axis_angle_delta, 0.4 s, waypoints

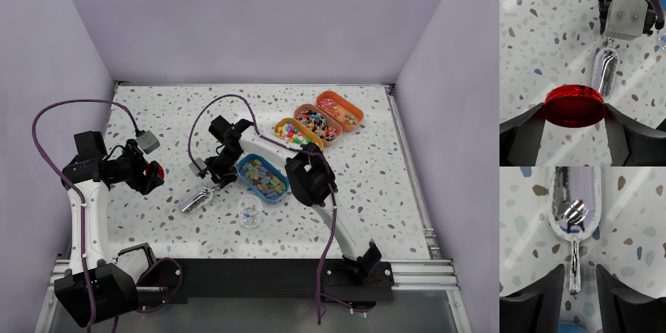R 290 119 34, -37 53 -76, 81 59 2, 34. L 238 280 198, 54 -54 -64, -70 -72 2, 64. Camera -170 11 974, 48 0 -88, 0 -100 0

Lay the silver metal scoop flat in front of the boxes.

right position: -0.4 -0.4 -1.2; rotation: -0.62 0.63 -0.46 2.2; gripper: 3.5
left position: 0.0 0.0 0.0; rotation: 0.96 0.25 -0.13 0.5; gripper: 2.3
